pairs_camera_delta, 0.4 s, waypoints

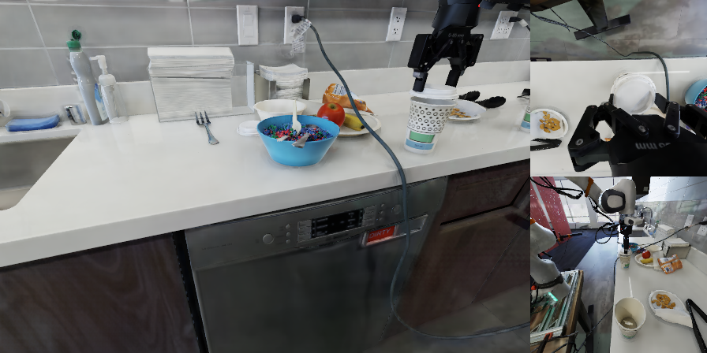R 357 -184 539, 0 87 49, -96 15 -25, 83. Camera 248, 0 -87 -50

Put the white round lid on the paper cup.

position x=+4 y=+7 z=+2 rotation rx=+0.5 ry=-0.1 rz=+0.0 grip=-22
